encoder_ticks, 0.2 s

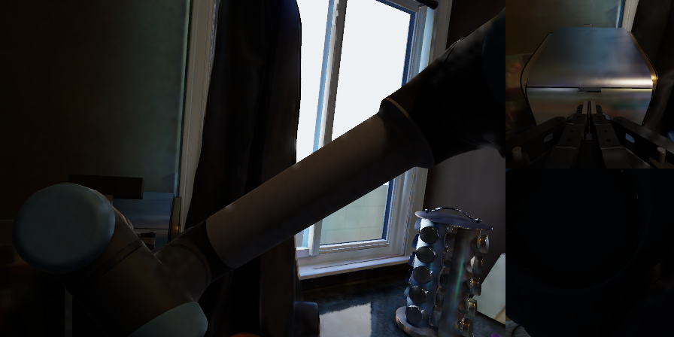R joints -126 -51 89 -170 -149 43, 549 -495 315, -23 -90 -37, -97 24 1, 1. Camera 593 74 510, -44 -89 -9, -90 44 9
615,1466,3058,111,348,2534,1

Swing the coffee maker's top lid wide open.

615,1462,3058,111,349,2535,0
